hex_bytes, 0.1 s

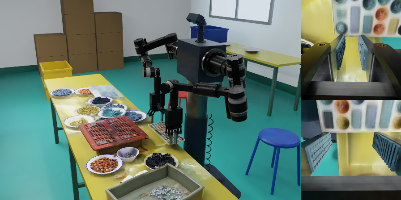R 44 833 1855, -1 100 3, -90 1 -43, 62. L 134 828 1561, 1 100 -1, 90 0 44, 20. Camera 899, 0 34 94, 100 0 0

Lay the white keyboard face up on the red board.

7F281F7B88008008003C98107E47BB800800800BCD
